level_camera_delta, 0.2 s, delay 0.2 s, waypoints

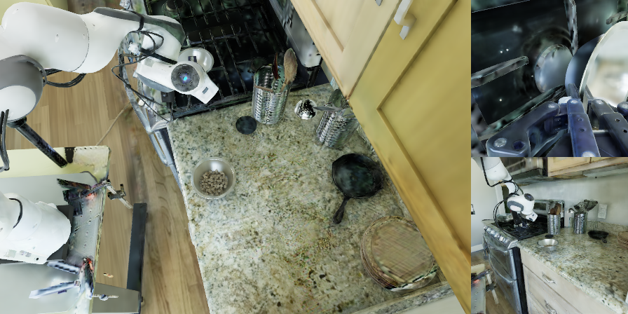R -139 872 752, -5 75 66, -5 -66 75, 7. Camera 945, 0 90 44, 100 -1 0

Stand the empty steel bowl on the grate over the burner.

R504501500501499499493
